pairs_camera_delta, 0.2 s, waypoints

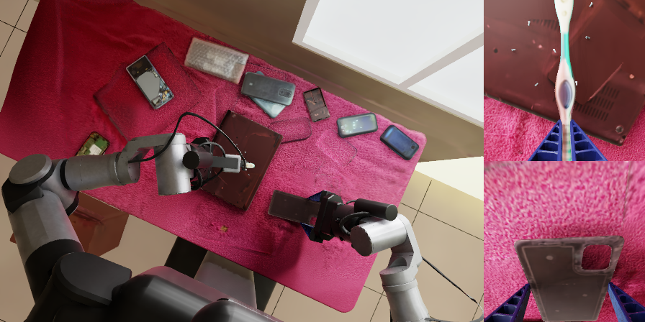R 187 145 1038, -35 -3 94, -28 96 -7, 72. L -87 4 1000, 24 1 97, -8 100 1, 9. Camera 1075, -1 -5 -100

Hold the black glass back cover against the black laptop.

R: position x=-36 y=+39 z=-6 rotation rx=+0.5 ry=+0.1 rz=+1.5 grip=-13 | L: position x=+0 y=+0 z=+0 grip=-9
